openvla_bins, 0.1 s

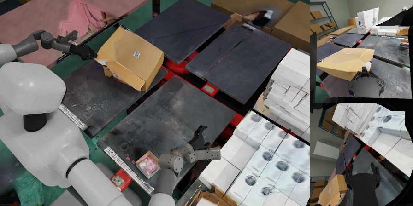R 228 145 1084, 67 -31 68, 21 95 22, 72. L -317 -255 1329, 93 25 25, -11 87 -48, 0. Camera 1176, 0 -58 -82

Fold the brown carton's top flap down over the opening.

128 128 128 128 128 128 255 124 132 138 128 128 128 0
